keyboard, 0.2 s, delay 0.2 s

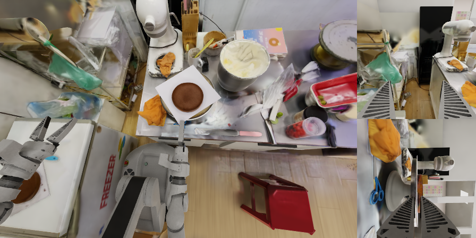R -36 615 163, 7 1 100, 0 -100 1, 14. L -559 491 162, 7 35 93, 100 0 -8, 119. Camera 731, -8 95 29, 100 9 0

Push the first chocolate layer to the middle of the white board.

R> a1 r2 s20 z11 L> x1
